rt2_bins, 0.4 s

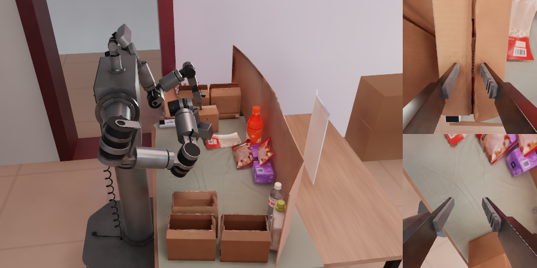R 358 -28 285, 19 29 -94, 83 -55 0, 40. L 434 518 171, 26 1 -97, 1 -100 0, 29. Camera 154 -1491 1347, 12 82 -56, 99 -14 0

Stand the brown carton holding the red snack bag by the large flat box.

0 128 128 128 128 128 128 127 129 128 159 128 117 128 166
